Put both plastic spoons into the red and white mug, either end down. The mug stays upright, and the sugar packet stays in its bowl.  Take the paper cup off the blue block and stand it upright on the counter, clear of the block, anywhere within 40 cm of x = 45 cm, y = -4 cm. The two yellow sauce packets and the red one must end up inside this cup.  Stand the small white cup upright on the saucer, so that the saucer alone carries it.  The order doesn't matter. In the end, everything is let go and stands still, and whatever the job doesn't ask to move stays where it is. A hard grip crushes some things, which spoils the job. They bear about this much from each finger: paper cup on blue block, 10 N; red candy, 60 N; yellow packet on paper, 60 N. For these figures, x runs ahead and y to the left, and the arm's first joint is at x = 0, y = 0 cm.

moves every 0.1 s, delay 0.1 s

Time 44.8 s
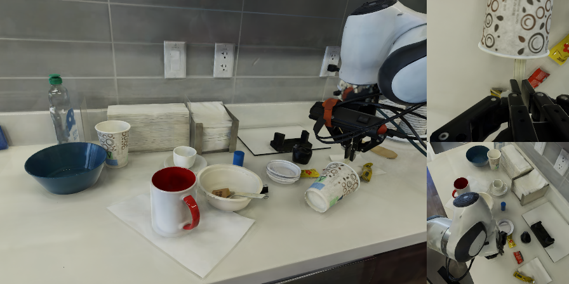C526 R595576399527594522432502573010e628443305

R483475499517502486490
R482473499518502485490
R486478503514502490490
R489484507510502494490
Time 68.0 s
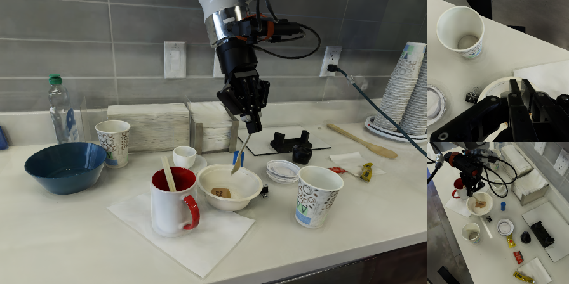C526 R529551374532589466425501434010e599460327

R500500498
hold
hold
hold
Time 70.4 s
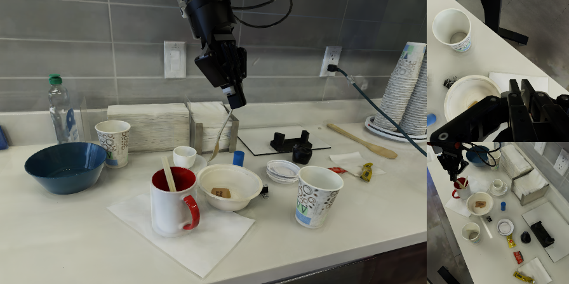C526 R517534360538589475448499415010e594460322

R468501492500494497490
R463505488501493497490
R459508486501493497490
R466522491502495498490
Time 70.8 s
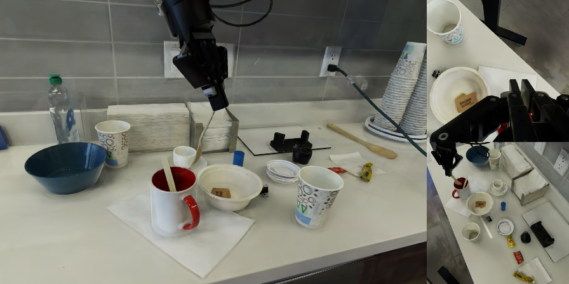C526 R509535356540589477453498412010e589464323

R474535496503498499490
R484546503503500500490
R489551508504501502490
R494538508504501501490
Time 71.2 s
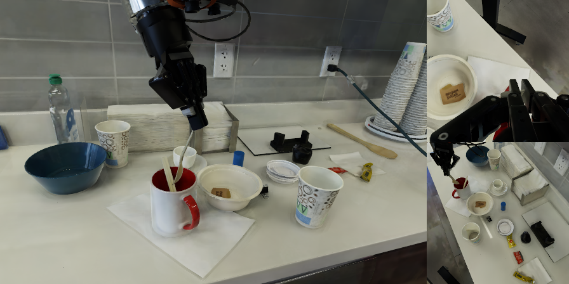C526 R501545353540589478457497410010e583469323

R497535507505501502490
R498532507506501503490
R499529506506501503490
R502526506506501503490
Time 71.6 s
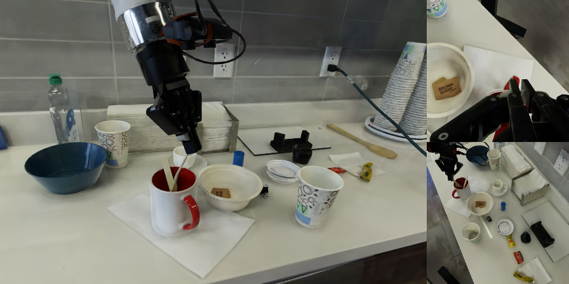C526 R500556353537590478457496410010e583470324

R503521506506501502490
R503517506506501502490
R504513505506500502490
R503511505506500501490
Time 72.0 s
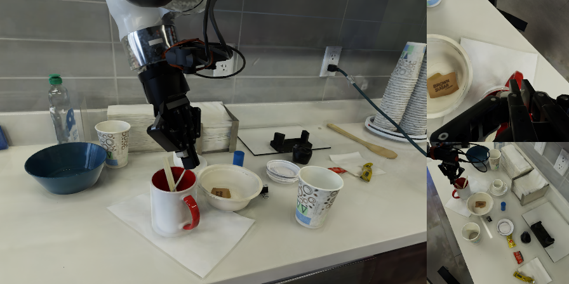C526 R500562353535591479456496410010e584469325

R504508505505500501490
R503508506505501501490
R502508507505501500490
R501508507504501500490
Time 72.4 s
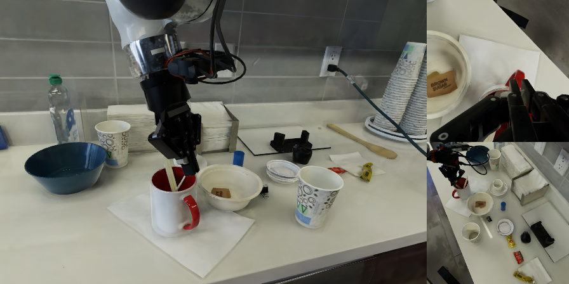C526 R500565353534592480456497410010e584469325

R500506507504500500490
R500505507504500500530
R500504507504500500530
R500503507504500500529
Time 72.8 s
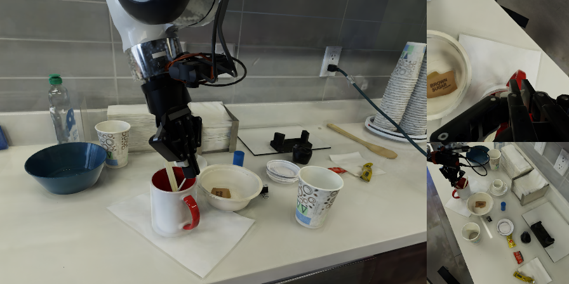C526 R500566353534592480456497410020e584469325

R500503507504500500520
R500503507504500500510
R500502505504501499500
R500501503503501499500
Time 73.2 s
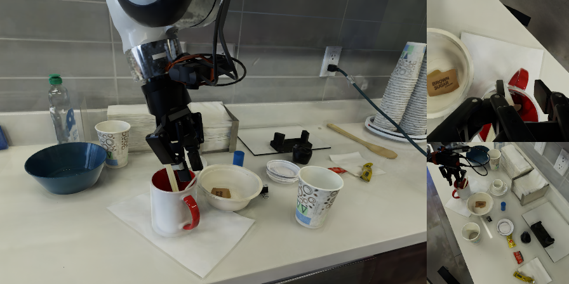C526 R500566354533592482457498410040e584469325

hold
hold
hold
hold
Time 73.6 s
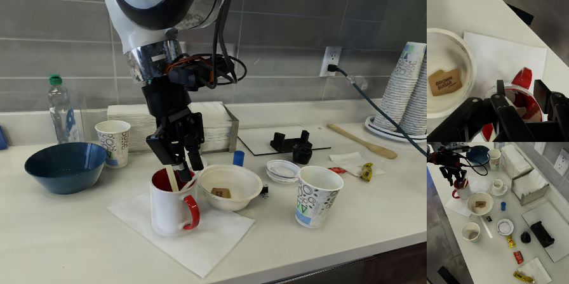C526 R500567355534593483456500410039e584469324

hold
hold
hold
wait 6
R508490501500502501513
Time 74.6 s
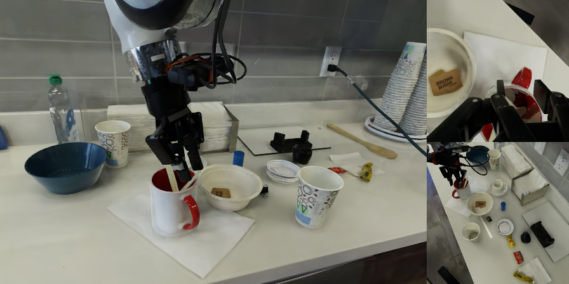C526 R500566355534593484456501410039e584469324

R515479501501503501513
R528481507502510503511
R540487512503515504500
R542495512503517504500
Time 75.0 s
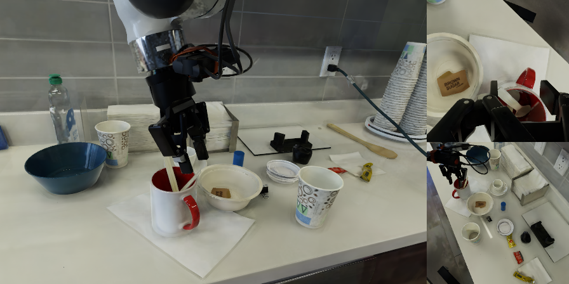C526 R502562357532593485452503412053e587466323

R547502513503519505500
R548505512504520506500
R543505508503518506500
R545504508504519506500
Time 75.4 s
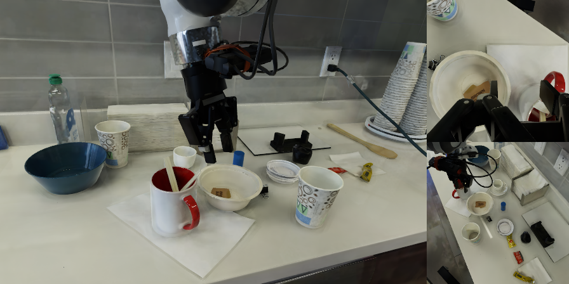C526 R514562365526595485438504422053e597458321

R545504509504520506500
R541503507504519505500
R543504508504519506500
R543504510504520506500
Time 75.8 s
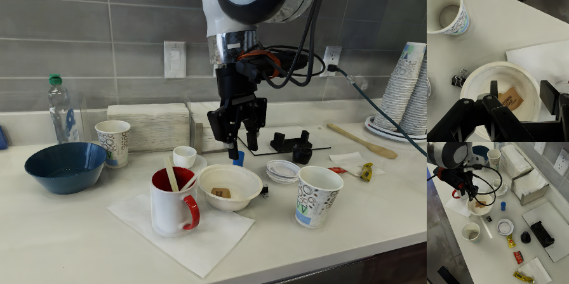C526 R527563371518597486423505437053e606451316

R539504508504519506500
R541503510504519506500
R541503510505520507500
R538503509504518506500
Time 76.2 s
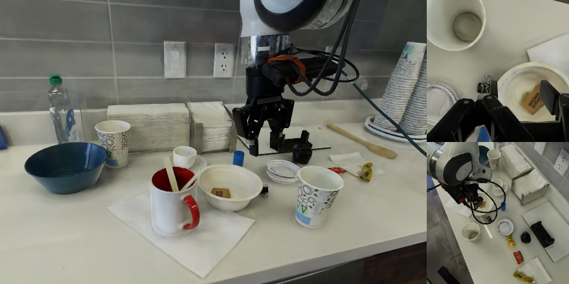C526 R537564376512599489413505450053e613448312

R540503510504519506500
R541504511505520506500
R536504510504519506500
R538504510505519506500
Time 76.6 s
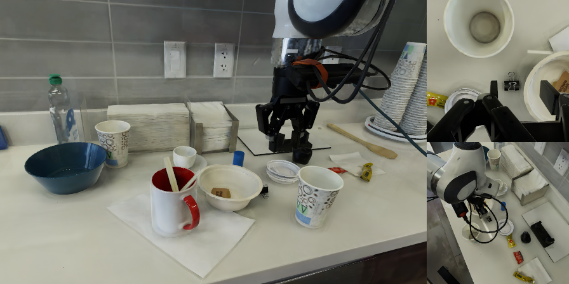C526 R550565383505600494405502469053e619445308

R539503512505520507500
R536503510504518506500
R538503511504519506500
R539504513505520506500
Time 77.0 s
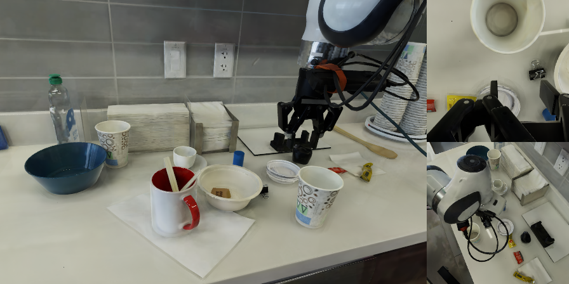C526 R560566388499600498401499485053e624443304

R535504512505518506500
R537506512504518506489
R538508513504518506489
R538509514504517505491
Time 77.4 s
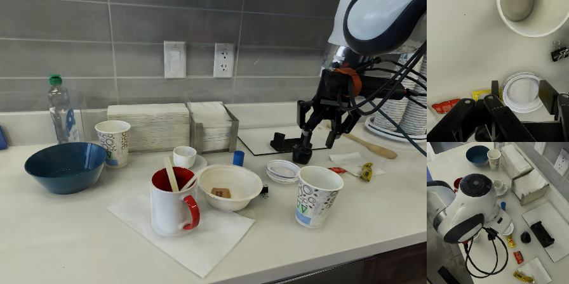C526 R571567393495600504400495503046e628442302

R539511515504515505500
R540513515503514504500
R540515516503513504500
R530512511502509503500
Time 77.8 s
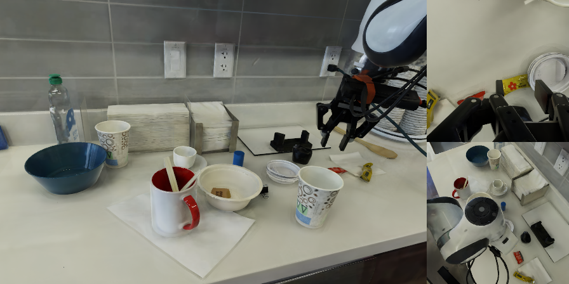C526 R584570399492599510402490517042e630442302

R529514512502509503500
R530516514502509503500
R535519518502509503500
R530519515501507503500
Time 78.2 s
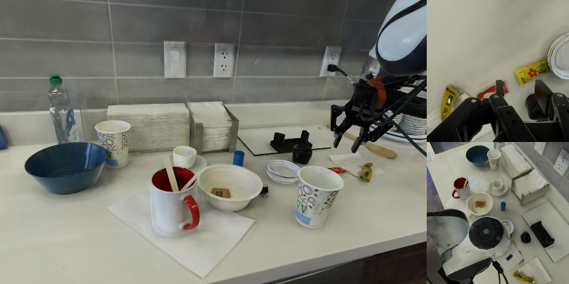C526 R595573404490598514405486528042e631442303

R532521517501507502500
R533522519502507502500
R537523521502508503500
R532521517502507502500
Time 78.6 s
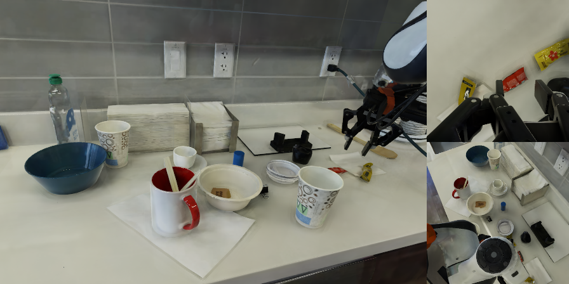C526 R603576408489598517408484535042e631443306

R533521518502507502500
R533521519502507502500
R533521519502507502500
R531520519502506501500
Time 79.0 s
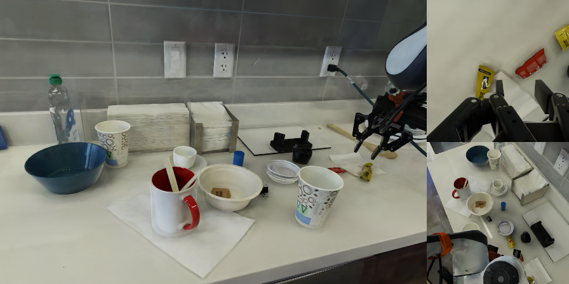C526 R613580412488597521412480543042e631444311

R522516516501504500500
R515518514
R510519512500501500500
R508520511
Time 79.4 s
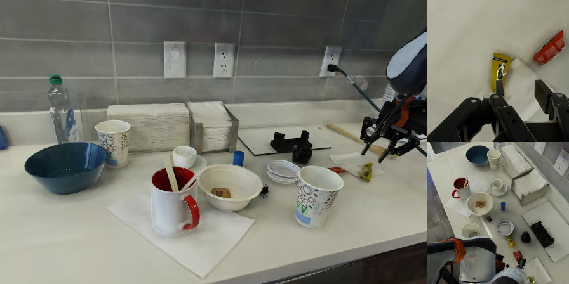C526 R620584415488597523415479547042e631445315

R507520510500500500500
R506519509
R504517509500500500500
R504516508
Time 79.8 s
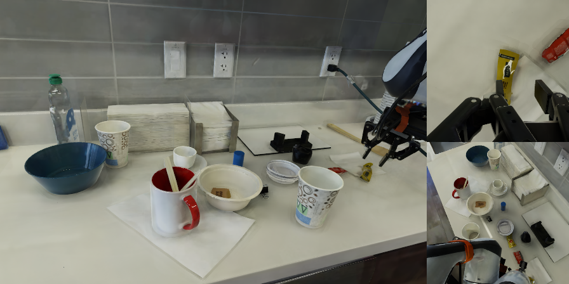C526 R623588416489597523415478549042e630447319

R503516508500500501500
R503515508
R502512507
R500510506
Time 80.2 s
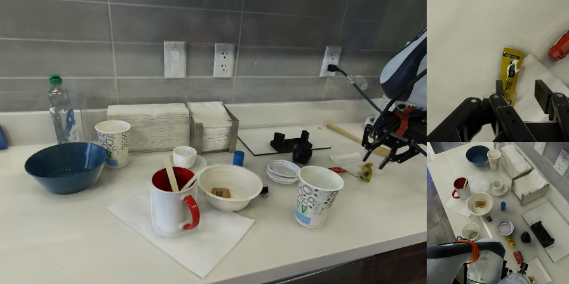C526 R624590417488596523416478549042e629448321

R499508506
R498507505
R498507505
R499507504
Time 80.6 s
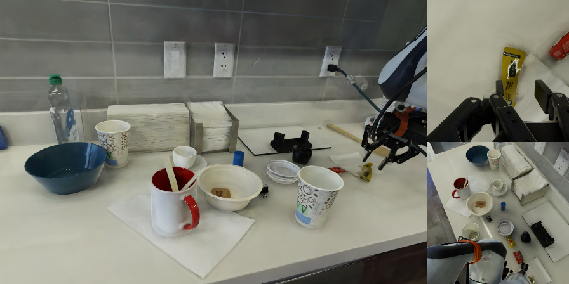C526 R624591418488596523416477549042e629448322

R500506503
R501503502
hold
hold
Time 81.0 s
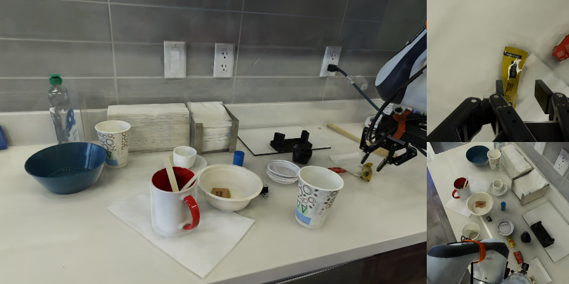C526 R624592418488597523416478549042e629449324

R499498499
R499498499
R499498498
R500498498
R500498498
R500498498
R500498498
R500498498
R500498498
R500498498
R500499498
R500499498
R500500498
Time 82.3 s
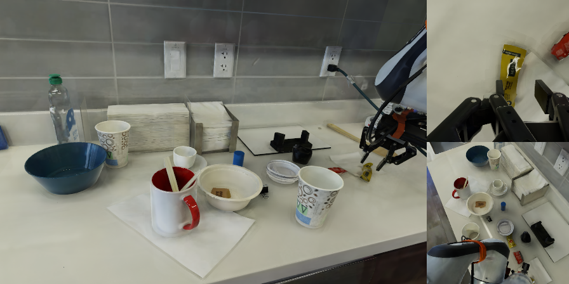C526 R624592419488596523416478549042e629449324

R500500498
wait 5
R500503500500501500500
R500506500500502500500
R500508500
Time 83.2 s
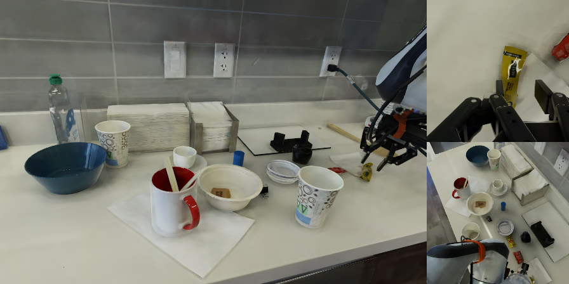C526 R624592418488596523416477549042e629449324

R500510500500502499500
R500512501501502499500
R500513502
R500516503501502499500
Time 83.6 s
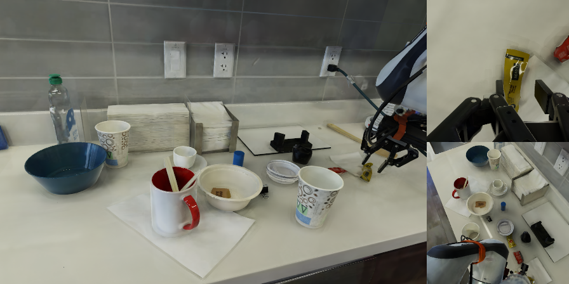C526 R624593417488596524417477551042e629449324

R501517503500502499500
R502517504
R503514504
R502511506
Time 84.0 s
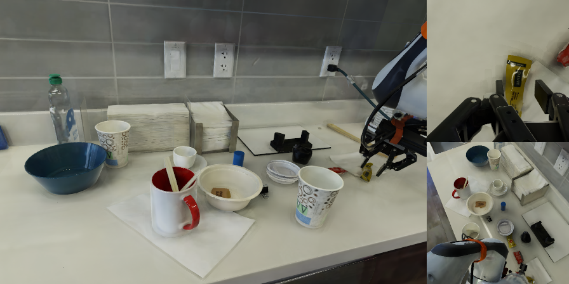C526 R624595416488596524418477553042e628450326

R502510506
R501509506
R501511506
R502512506
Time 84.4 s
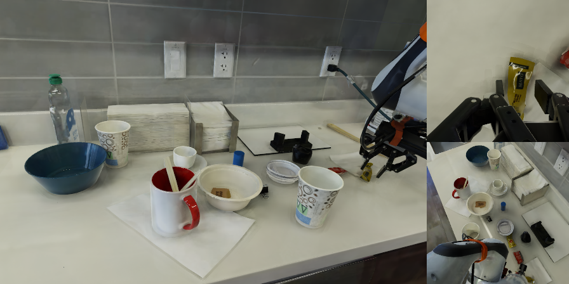C526 R624596416488596524419477553042e628450326

R502513506
R502513507
R501513507
R501513508
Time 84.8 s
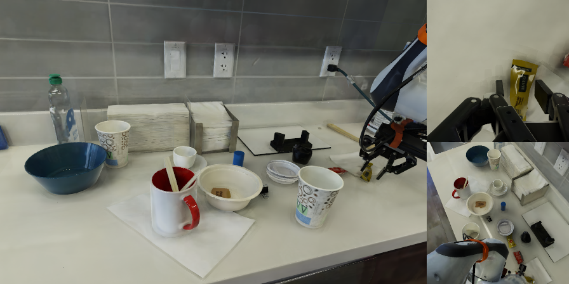C526 R624598416488596524419477553042e628451327

R501513508
R501513509
R501513509
R501513510
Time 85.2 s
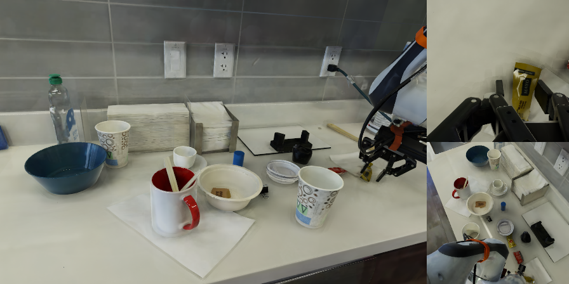C526 R624599415488596524418477553042e628451328

R501513510
R501513510
R501515509
R501516508
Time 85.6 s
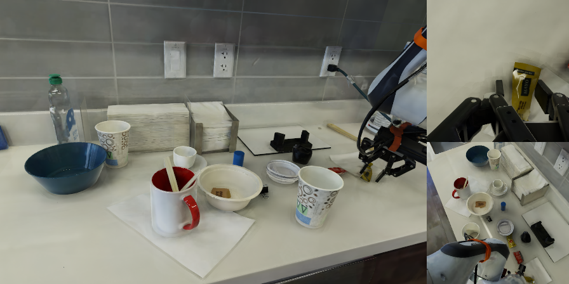C526 R624599416488596524418477553042e628452329

R501518508
R501519507
R500500500500500500500
hold
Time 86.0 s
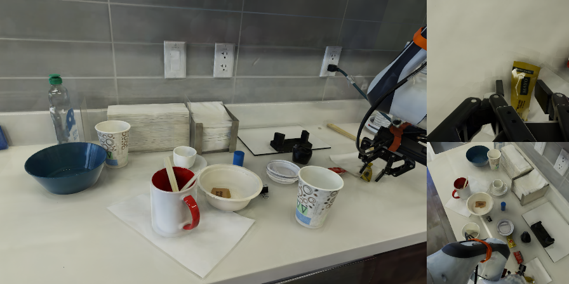C526 R624599416488596525419476553042e628452329

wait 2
R500501500500500500494
R500501500500500500494
R500501500500500500489
R500500500500500500494
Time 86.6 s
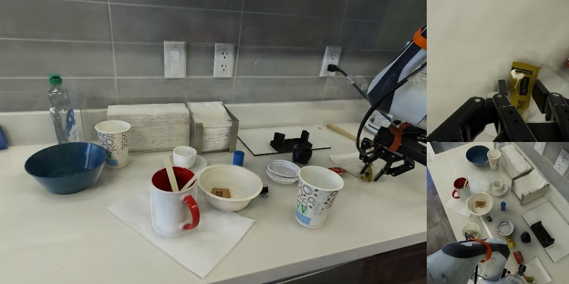C526 R624599416488596525419476553035e628452329

R500500500500500500488
R500500501500500500494
R500499501500500500488
R500499501500500500494
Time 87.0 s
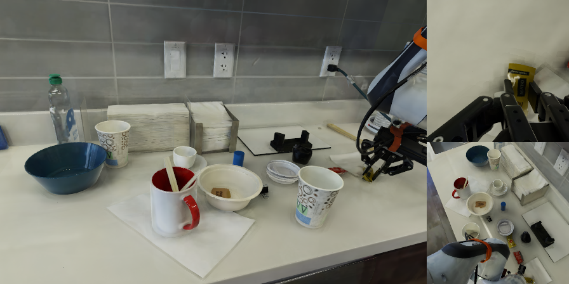C526 R624599416488596525419476553023e628452329

R500499501500500500494
hold
hold
hold
R497483497500500500485
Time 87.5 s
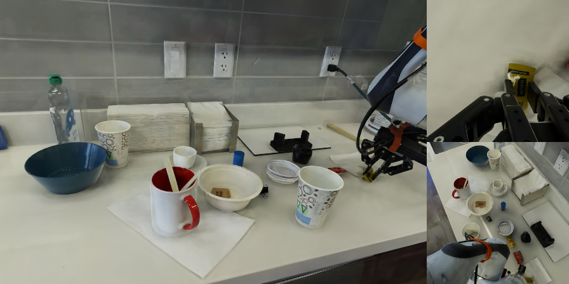C526 R624599416488596525418476553021e628451328

R495468493
R486456484494500502490
R476450474488499505490
R467449465482498508490
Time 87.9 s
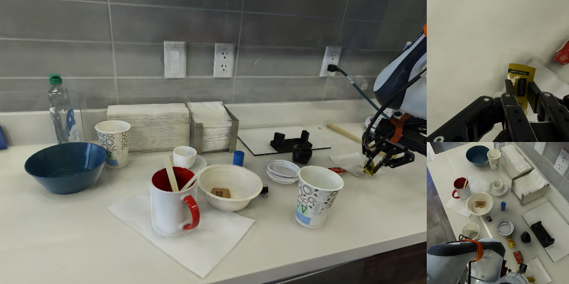C526 R622592416489597523418478552021e629449323

R464450461478498510490
R462453461476498510490
R461455465474498510490
R460456468474497509490
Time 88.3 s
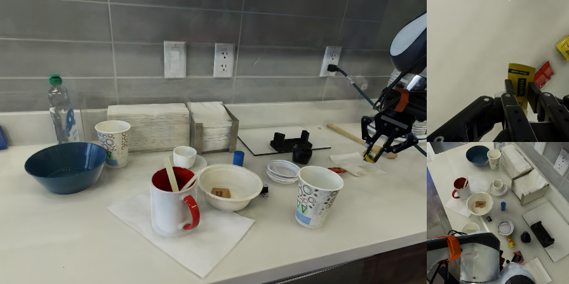C526 R610576403478597499418482555021e633444309

R460458470474497509490
R459458471474497509490
R457458472473497510490
R454459472473497511490
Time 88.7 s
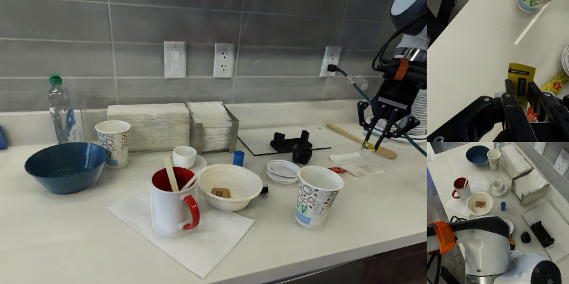C526 R600564392470592473417490555021e633443306

R451460473473497511490
R451471476476498509490
R451481478479498508490
R454489480483498507490
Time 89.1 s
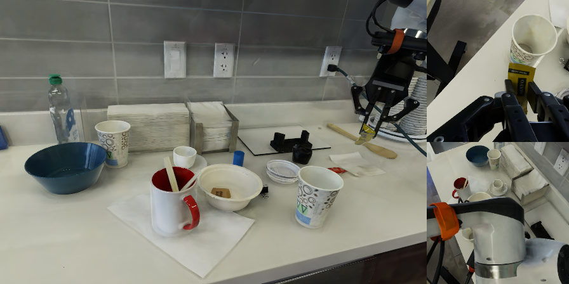C526 R590553383464581454417494555021e632443308

R454494479485499506490
R453497477487499505490
R451498475487499505490
R461499483490500504490
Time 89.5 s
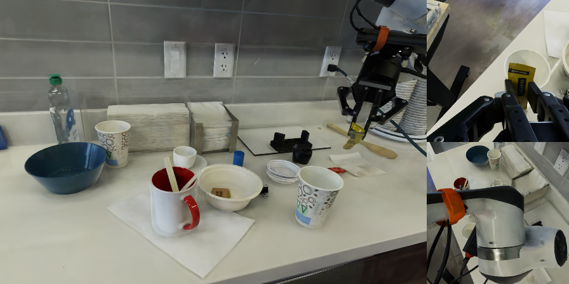C526 R579551375462573444416497554021e630444310

R461501481490500504490
R460503479489500505490
R459503477488500505490
R466516482491500504490
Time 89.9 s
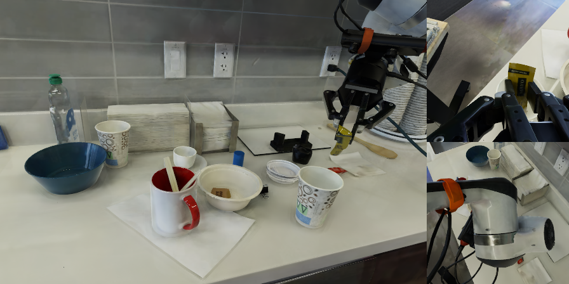C526 R570551368460567438415499553021e628445312

R475528489494500503490
R483536496496501502490
R486540501498502503490
R487537504499502503490
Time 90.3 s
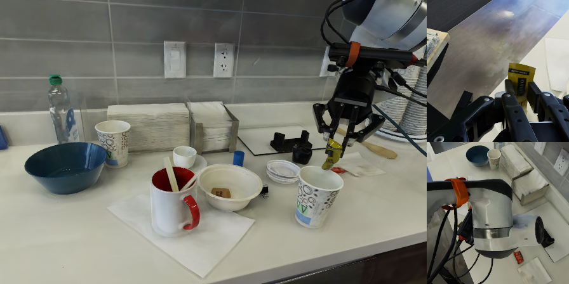C526 R565558363461563433415502552021e625446316

R488532505499501503490
R488527505500501503490
R487522505500501503490
R487519505501501504490
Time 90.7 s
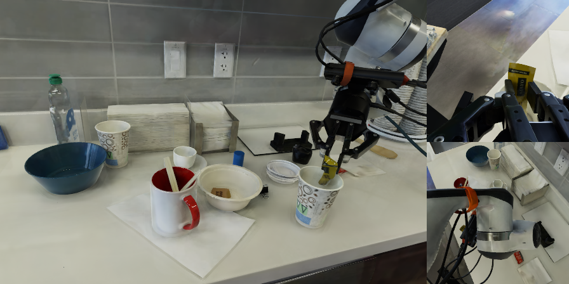C526 R566565363461562432415503553021e623448320

R487516505501501504490
R487516505501501503490
R488516504501501503490
R488517504501501503490
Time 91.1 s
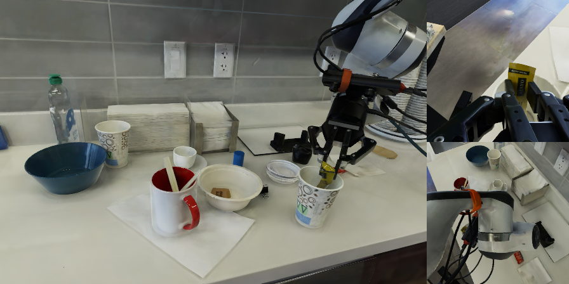C526 R565569364460562433415503553021e622449322

R488515503501501503490
R488512503501501503514
R488509504501501503513
R488508504501501503513
